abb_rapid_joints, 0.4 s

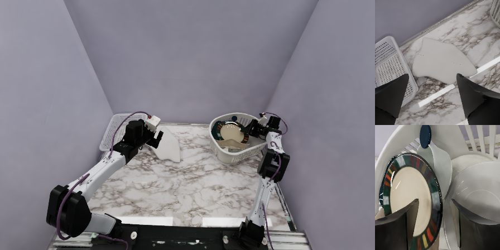R joints -23 145 131 -28 -50 6, 602 -418 132, 74 51 -44, 20 -79 -58, 59. L joints -19 81 67 -7 2 14, 422 167 271, 87 -33 -36, -42 -88 -22, 89. Camera -127 -23 902, 71 1 -71, 3 -100 2
T_ROB_R: MoveAbsJ [-23.1,144.9,130.8,-27.6,-49.8,5.9], vmax, fine, tool0;
T_ROB_R: g_MoveTo 58.6;
T_ROB_L: MoveAbsJ [-19.2,80.9,66.7,-6.8,2.2,13.8], vmax, fine, tool0;
T_ROB_L: g_MoveTo 88.5;

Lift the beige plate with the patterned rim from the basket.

T_ROB_R: MoveAbsJ [-22.4,146.7,132.6,-28.7,-48.8,5.9], vmax, fine, tool0;
T_ROB_R: g_MoveTo 58.3;
